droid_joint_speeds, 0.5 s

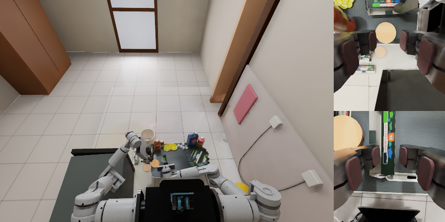R joints 143 -109 -19 65 35 -77 -84, 462 28 48, 41 -3 -91, 6 -100 6, 47. L joints -118 -86 130 -102 -35 107 35, 491 180 197, 1 -28 -96, -100 -3 -1, 57. Camera -86 66 1549, 65 -3 -76, -3 -100 2

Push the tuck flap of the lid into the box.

[0.02, -0.16, -0.05, -0.15, 0.09, -0.06, -0.12, 0.54, 0.00, 0.00, 0.00, 0.00, 0.00, 0.00, 0.00, 0.44]
